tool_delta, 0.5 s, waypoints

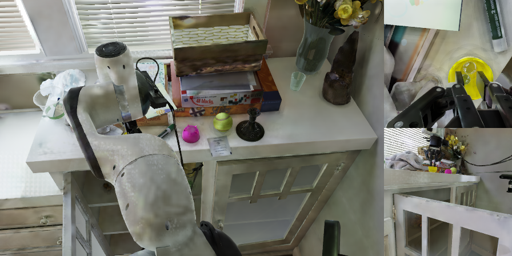R -187 713 611, -3 99 13, 51 13 -85, 24. Camera 757, 0 74 67, 100 0 0

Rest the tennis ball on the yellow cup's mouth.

R509498462501499501499
